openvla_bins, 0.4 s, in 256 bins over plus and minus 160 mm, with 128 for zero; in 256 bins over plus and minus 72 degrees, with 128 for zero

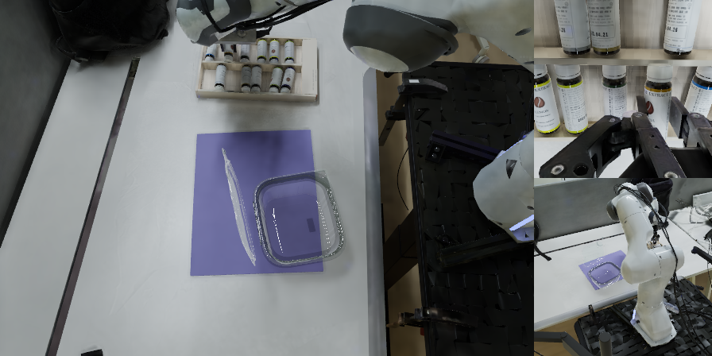R -92 -321 1071, 1 31 95, -100 -4 2, 22. Camera 842, 0 -46 -89

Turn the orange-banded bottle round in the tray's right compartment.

128 128 130 124 128 128 0
